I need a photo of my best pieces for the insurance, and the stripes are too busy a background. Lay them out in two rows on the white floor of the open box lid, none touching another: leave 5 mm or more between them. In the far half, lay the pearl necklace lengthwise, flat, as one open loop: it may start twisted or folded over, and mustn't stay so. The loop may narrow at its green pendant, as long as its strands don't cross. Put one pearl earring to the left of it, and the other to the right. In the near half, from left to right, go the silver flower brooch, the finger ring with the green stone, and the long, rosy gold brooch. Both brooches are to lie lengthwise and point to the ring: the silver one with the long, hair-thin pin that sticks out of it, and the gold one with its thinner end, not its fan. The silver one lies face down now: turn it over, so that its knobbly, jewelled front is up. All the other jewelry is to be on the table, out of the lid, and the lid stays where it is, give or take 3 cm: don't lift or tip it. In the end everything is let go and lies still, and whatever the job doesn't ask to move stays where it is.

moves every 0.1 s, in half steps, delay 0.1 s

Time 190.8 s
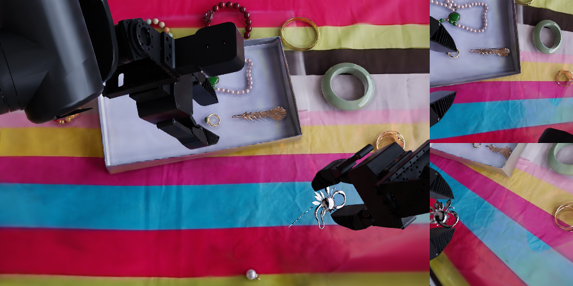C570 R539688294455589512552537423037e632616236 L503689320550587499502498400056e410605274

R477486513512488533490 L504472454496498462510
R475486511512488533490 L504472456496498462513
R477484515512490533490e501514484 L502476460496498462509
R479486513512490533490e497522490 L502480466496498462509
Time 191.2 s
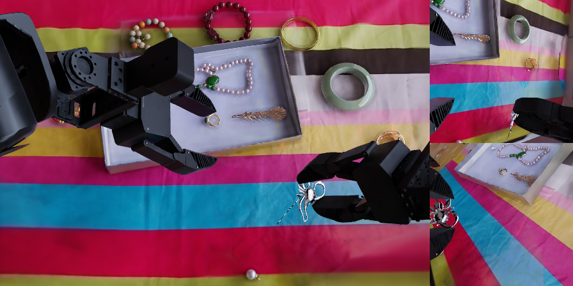C570 R533684296433573514547556432037e633615233 L503682312572570499502496400070e397612263

R475486515512488533490 L502482468496498462505
R475488513512488533490 L501486474494498462500
R475488515512488533490 L499490480494496462500
R477490513512488533490 L497494484496496464500
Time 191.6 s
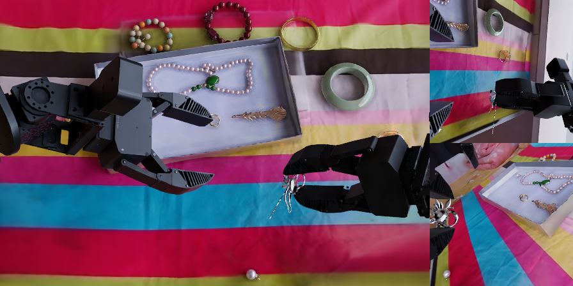C570 R526679299416552513536573442037e631620233 L504678307588547498501493400075e391618254

R475488515514488533490 L497494484496496464500
R475488515512488533490 L499492484494496464500
R475486515512488533490 L497494484494496464500e507552474
R475488515512490533490e455560526 L499494486496496462500e513556477
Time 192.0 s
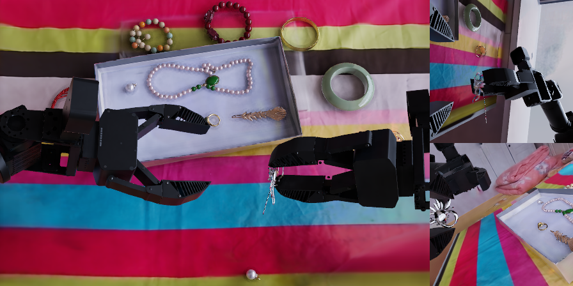C570 R520675301404528507521585453037e625629239 L504675303597523499501491400075e391625250

R475488515512490533490e447564529 L501494486496496462500
R481492511509492526490 L515500489495498476500
R491498511505496516490 L526504495497498488500
R494498508505498510490 L528496499500500492500
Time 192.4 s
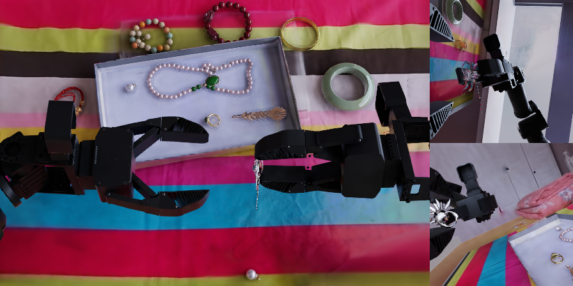C570 R516673302400509502507591459037e618638243 L506674301600505500501489401075e393633247

R494498506504498508490 L522498499
R496498504502498508490 L518498501500500496500
R496498504502498506490 L516498501
R496498504502498504490 L516500499498498496500
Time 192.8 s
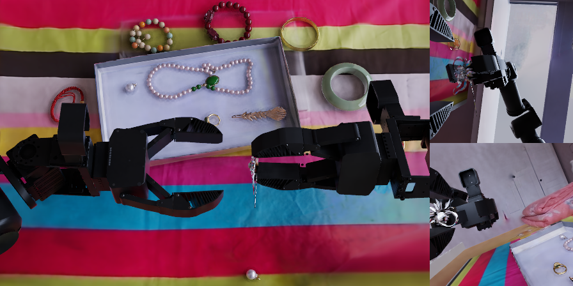C570 R515672303400504501503592461037e615641245 L509674301600502500500489401075e395635249

R496496504502498506490 L516500501
R496498504502498506490 L516498499500500496500
R498500504 L512498501
L506500500
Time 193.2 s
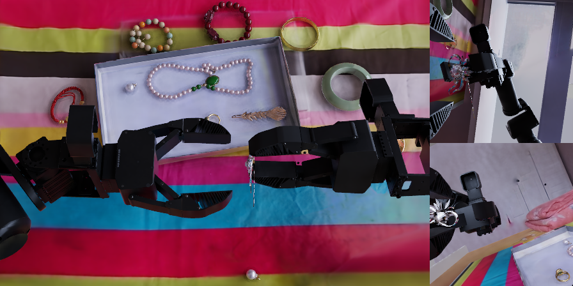C570 R514671303400500500500592462037e612642247 L512674301600500500500488401075e397637249

hold
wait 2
L512500499
L518500499
L520500497
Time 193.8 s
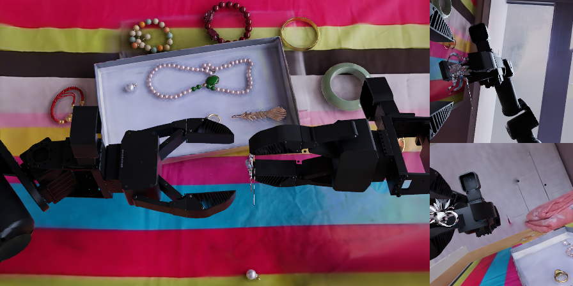C570 R514671304400500500500593462037e612642247 L514674301600500500500489401075e398637250

L518500497
L518500495
L512500495
L512502497
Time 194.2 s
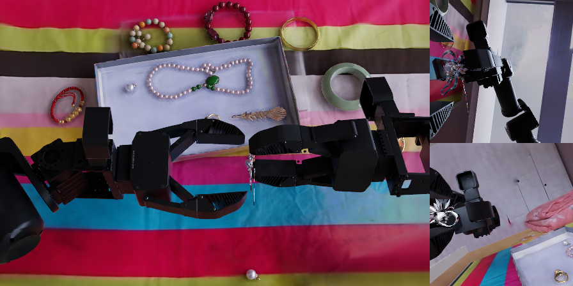C570 R514671304400500500500593462037e612642247 L517674300600500500500489401075e399638250

L512502499
L510502499498500500475
L504502500498500500475
L502502500500500500480
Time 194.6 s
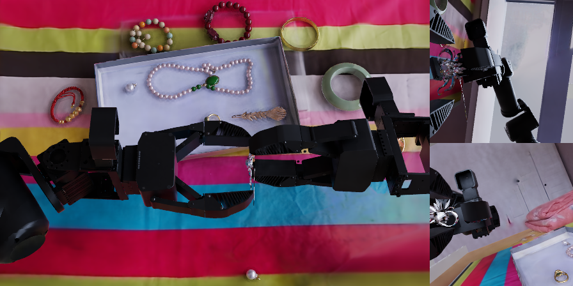C570 R514671303400500500500593462037e612642247 L518674300600500501501488401060e399638251

L502502498500500500491
L502502498500500500491
L502502498500500500491
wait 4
R500500500500500500516
R500500500500500500516
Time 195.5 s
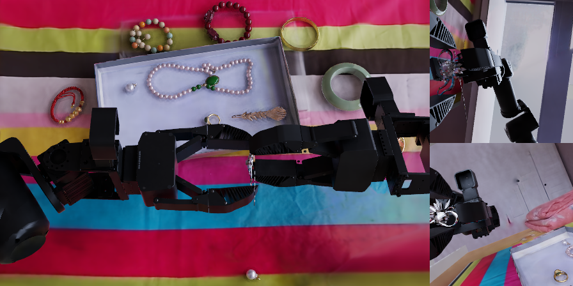C570 R514672304400500500500593462039e612642247 L518674300600500501501489401060e400639251

R500500500500500500513
R500500500500500500505
hold
hold
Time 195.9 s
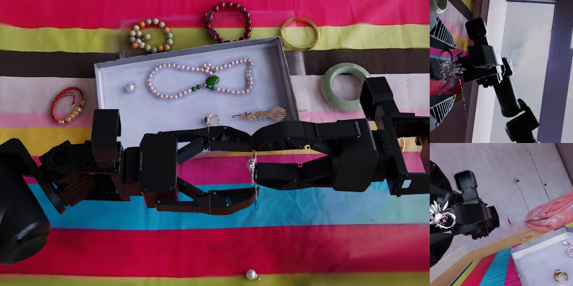C570 R514672304400500500500593462051e612642247 L519674300600500500500488401060e399639251

hold
R512500499
R524500501
R552502503 L476498501
R570502502 L454498502
R554504505 L460500504
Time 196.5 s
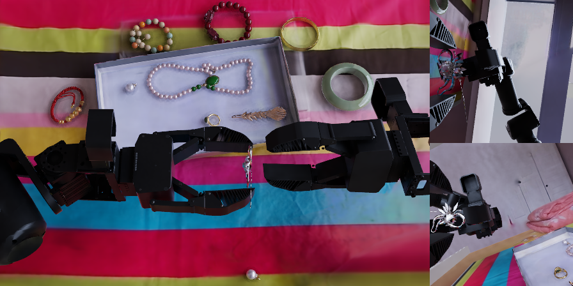C570 R522671303400499499500593462051e613641247 L514674300600500500500488401060e398637250

R520514491509492489500 L473510511491492511490
R497524474519482481500 L473520519481482521490
R491520472523478477494 L467520522479480525490
R490520470523478477494e507476518 L471520518479480523490
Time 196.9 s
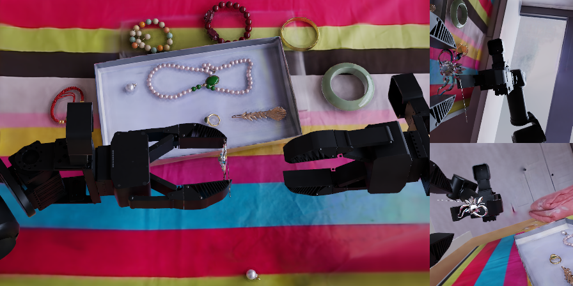C570 R524675300401509492511595470051e614639248 L509677303599510509510480403060e393633247

R490520470525478477492e509472518 L471520520481480523490
R492526466523476477495 L471520518481480523490
R490526464523476477494 L469520520479480523490
R490526466523476477495 L471520520479480523490
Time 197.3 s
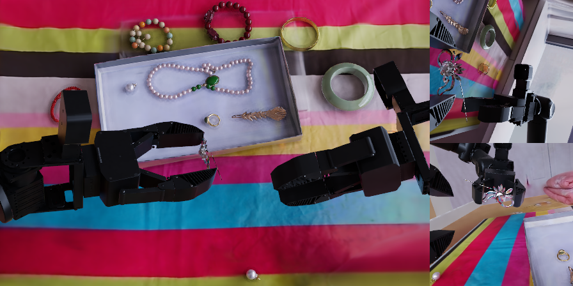C570 R522680293407530478532594492043e615634251 L501683308592532522532467411060e387625244

R490524466523478477493 L471518522481480525490
R490524466523478477495e505476514 L471514522481482525490
R492526466523476475493e505474516 L469514524481482523490
R494526466523476475495 L469516526481480523490e502494508
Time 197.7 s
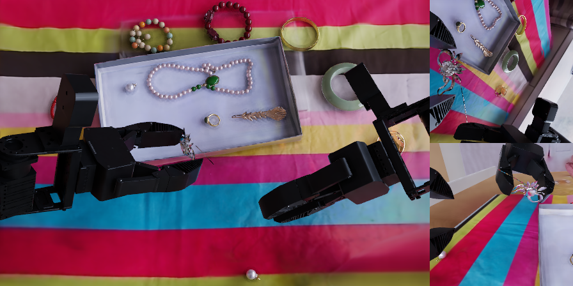C570 R520685287418549470547587513036e615632253 L495688312581551528550462423060e386621245

R492524468523476477494 L471516524481480525490e505496512
R492524468523476477500 L479514521481480523490
R493520474523478477500 L483512517481480523490
R495518478521478477500 L483510519481480523490
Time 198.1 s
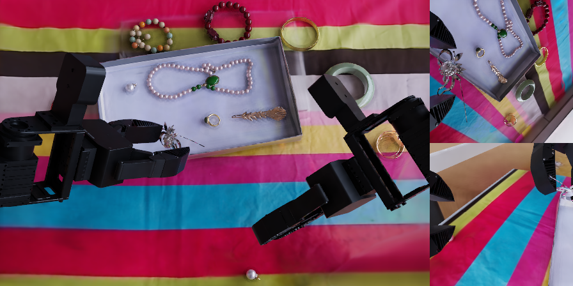C570 R519690281433567468558574535031e614629257 L489692315566569530569462438060e387619248

R495512480521476477500e486476531 L487506517481480523490
R495510482521476477500e484474533 L489504515481480523490
R497510484523476477500 L489504513481482523490
R497510484523476477500 L489506515481480525490
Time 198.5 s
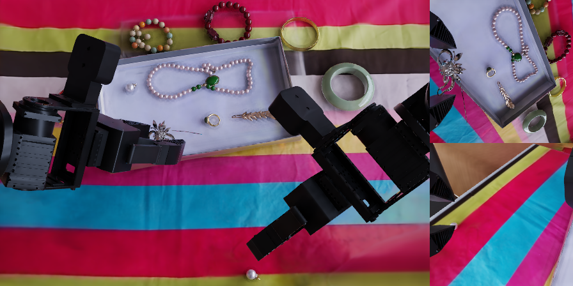C570 R518693278449580470561559553031e611626261 L486694317550582528581466453060e391619254

R497508484521478479500 L489506515481480525490
R497508486521478479500 L491508511479480523490
R497510486521476477500 L489510511479480523490
R495508486521476477500e462474538 L489510511479480525490
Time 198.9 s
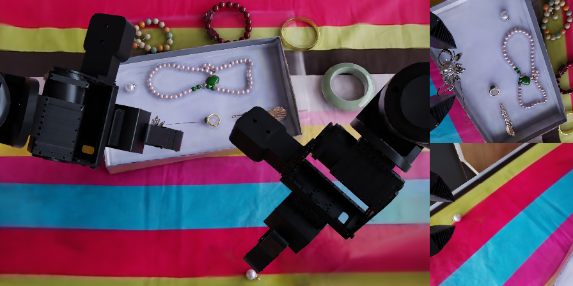C570 R518695276470593478559536572031e605622268 L483696319529594519593477473060e400618264

R497508486521478477500e462472536 L489510511481480525490
R501510486523476475500 L489508513481480525490
R499510484521476477500 L487512511479480525490
R499510484521476477500 L487512513479478525490e554504533
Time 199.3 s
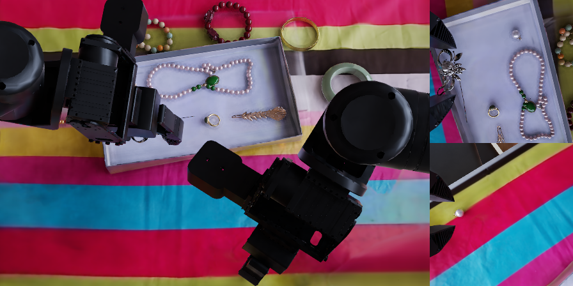C570 R517697274486598489552517584031e597619274 L480698320512599509599489488060e407618270

R499530490517482481500 L490538509487484517490e543514522
R499552490511486485500 L498564506492492508490
R504550496507492490500 L494564498494496506490
R504526494504496494500 L498542498
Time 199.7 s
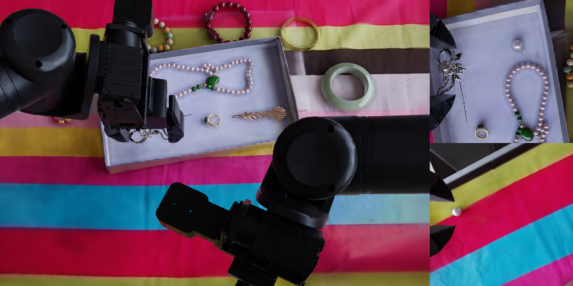C570 R517704272499600499542501591031e589619278 L479707322501600501600499498060e415621274

R502508500 L498530498
L500524498
L500520496
L502510498500500502514
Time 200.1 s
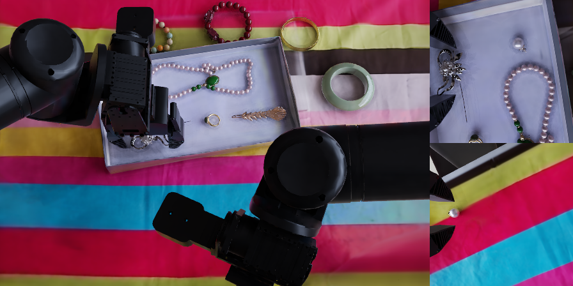C570 R517705272500600500541500591031e588621278 L478711322501600501600499498060e417623274

L502506498500500502513
L502502500500502500511
hold
hold
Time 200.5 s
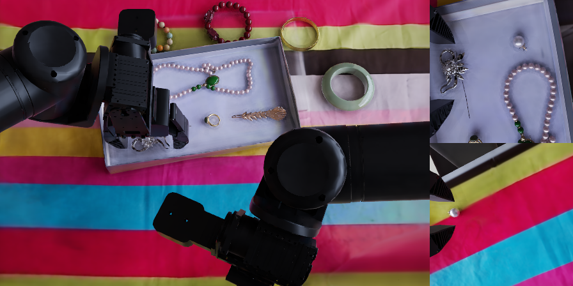C570 R517705272500600500541500591031e588621278 L479712322501600500600499498072e417623275

hold
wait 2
L500484500
L500468500
L500460502
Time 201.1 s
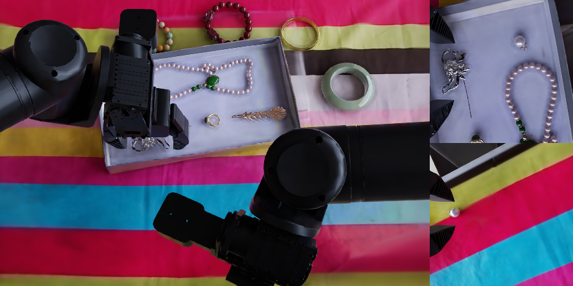C570 R517705272500600500542500591031e588621278 L479710321500600500600500497072e417622275

L498464504
L500470502e492474504
L500476502e494474506
L496480502
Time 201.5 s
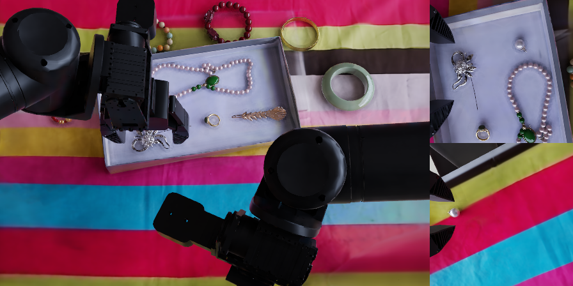C570 R517705272500600500542500591031e588621278 L479704322500600500600500497072e416619275

L496484500
L498486500
L500486502
L500484502
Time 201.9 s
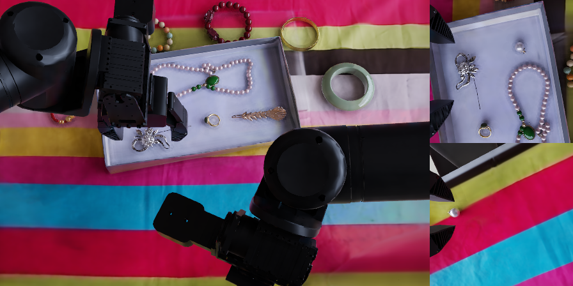C570 R517705272500600500542500591031e588621278 L479701322500600500600500497072e415616275

L500488502e498480504
L500492502e498482504
L496496502
hold
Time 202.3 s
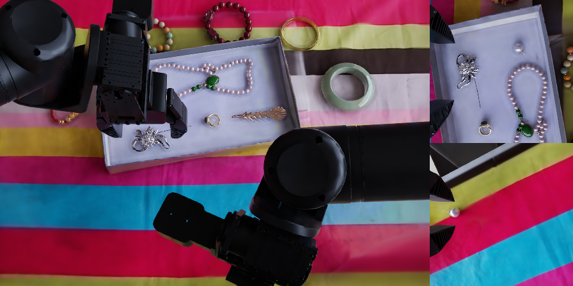C570 R517705272500600500542500591031e587621278 L479700322500600501600500497072e414614276

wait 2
R500508500 L478480499500498500508
R498516500 L456460498500498500508
R498520498 L444448503500500500506
R498512498 L468464504
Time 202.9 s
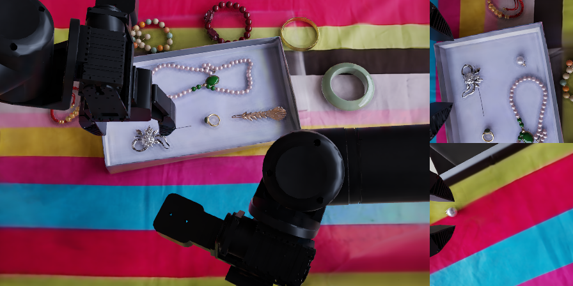C570 R517707272500600501542499591031e587622278 L473695321500600500600500498078e411612274

R500510498 L466464504502500500508
R500510500 L456456500500500500508
R500512500 L444446505502498500506
R500508500 L468464504e479466489
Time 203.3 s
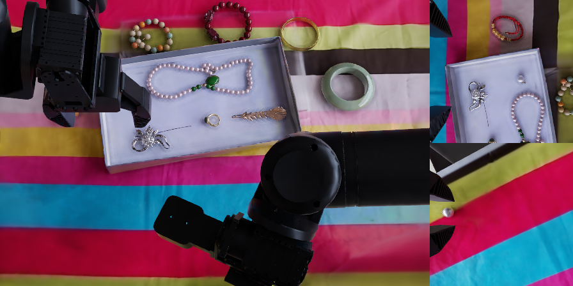C570 R517710272501600500542499591031e587623278 L463686321500600500600500498086e404606271

R500506498 L468464502502500500508e481464489
R500504498 L454456500500502500508
R500504498 L446452505500500500507
R500504500 L464468504
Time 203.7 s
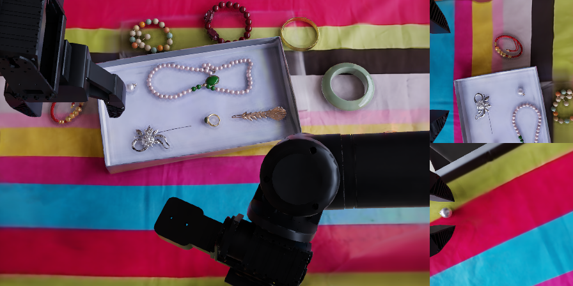C570 R517711272501600500542499591031e587624277 L455678321500600500600500498094e400601268

R500502500498500502478 L484486503
R500500500498500502478 L496496500e498488498
R500498502500500500483 Le500488500
R498498502500500500494
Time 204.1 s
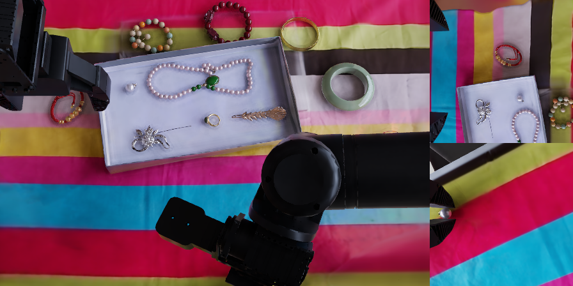C570 R517711272500600500542500591013e587625277 L453676322500600500600500498095e399599267

R500498500
hold
hold
R500486500500500500504
R498472500
